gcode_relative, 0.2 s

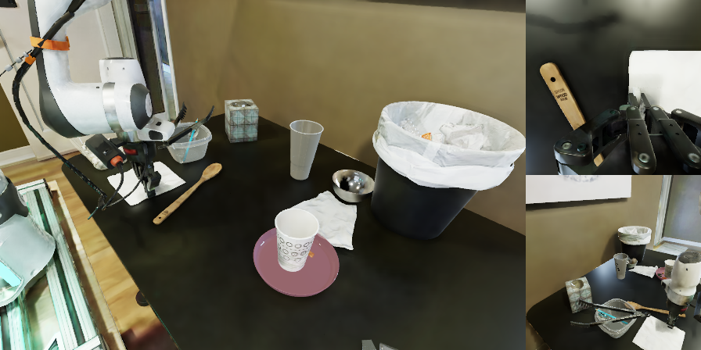R 291 157 19, -1 -3 -100, -8 100 -3, 9. Camera 120 -491 501, 56 61 -56, 76 -64 5

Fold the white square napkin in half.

G91 G1 X2.0 Y-18.7 Z19.7 A-5.0 B-0.4 C-0.1 S0.1
